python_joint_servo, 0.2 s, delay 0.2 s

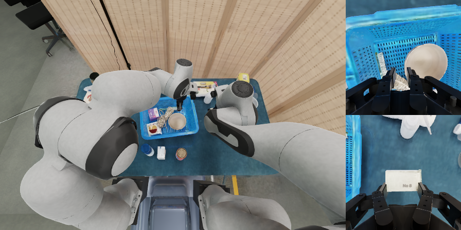R joints 9 -9 -7 -153 -11 153 -50, 454 -239 176, 17 -6 -98, 27 -96 11, 53. L joints -16 25 -11 -113 1 127 13, 504 -20 111, -18 2 -98, -98 -8 18, 22. Camera 134 -1 871, 38 2 -92, 6 -100 1
right.servo_j([0.159, -0.162, -0.125, -2.665, -0.197, 2.667, -0.867])
right.gripper.move(0.053)
left.servo_j([-0.285, 0.431, -0.192, -1.968, 0.018, 2.218, 0.223])
left.gripper.move(0.022)

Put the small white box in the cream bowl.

right.gripper.move(0.013)
left.servo_j([-0.226, 0.152, -0.183, -2.119, -0.024, 2.107, 0.312])
left.gripper.move(0.034)
